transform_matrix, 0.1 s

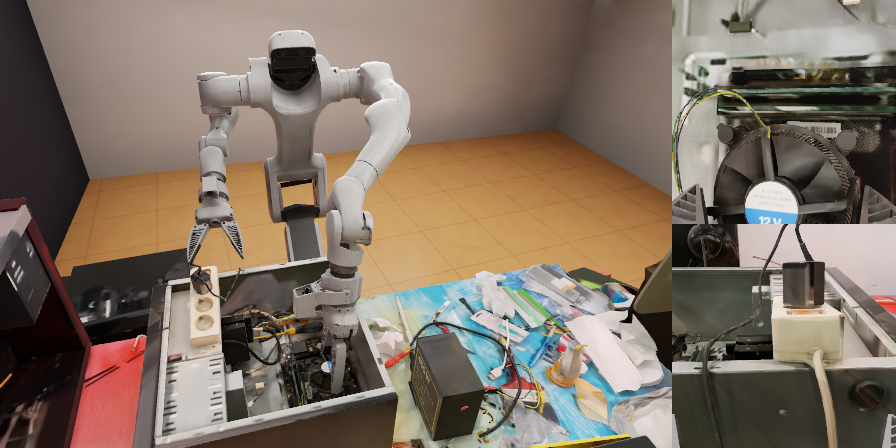R 216 -263 184, 94 -1 -35, -1 -100 0, 119. L 538 -31 78, 25 -16 -95, -97 -6 -25, 94. Base. Camera 1148 -144 896, -81 17 -56, 20 98 0
right matrix: 0.348 -0.007 0.937 0.216 0.000 -1.000 -0.008 -0.263 0.937 0.003 -0.348 0.184; gripper: 0.119
left matrix: 0.018 -0.967 0.254 0.538 -0.985 -0.061 -0.161 -0.031 0.171 -0.247 -0.954 0.078; gripper: 0.094
base: 0.000 0.000 0.000

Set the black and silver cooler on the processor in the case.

right matrix: 0.349 -0.007 0.937 0.216 0.000 -1.000 -0.008 -0.263 0.937 0.003 -0.349 0.184
left matrix: 0.018 -0.967 0.254 0.538 -0.985 -0.061 -0.161 -0.031 0.171 -0.247 -0.954 0.072; gripper: 0.054
